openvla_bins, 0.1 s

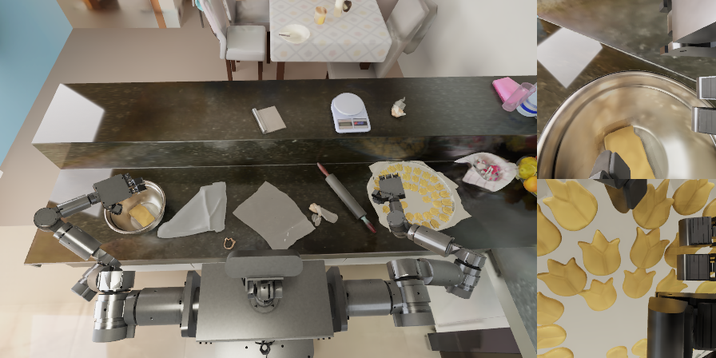R 572 75 1385, 23 49 84, -52 79 -32, 40, tips -59 -66 137, -68 -113 135, -44 -130 133, -6 -90 63. L -590 72 1179, -37 37 86, 45 -73 51, 74, tips -58 71 137, -72 152 129, -52 181 130, -11 105 32. Camera 1257, 2 -51 -86

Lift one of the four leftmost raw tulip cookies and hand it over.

127 130 129 128 128 128 88 128 128 128 128 128 128 128 128 128 128 128 128 128 128 128 128 128 128 150 128 128 128 128 128 128 128 128 128 128 128 128
